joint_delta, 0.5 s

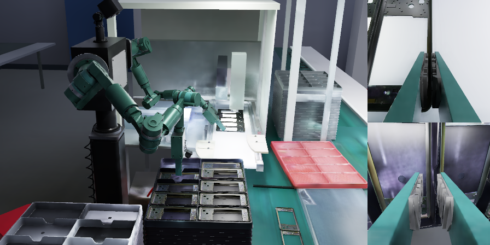R joints -46 44 47 -115 62 116 64, 354 -382 241, 2 -13 -99, 2 -99 13, 15. L joints 71 75 -67 -92 3 72 -40, 527 404 136, 65 1 -76, 0 -100 -1, 5. Camera 517 -1775 961, -10 93 -34, 99 10 0

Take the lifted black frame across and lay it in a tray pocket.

R576540485577516518392515 L481511528417485587518495
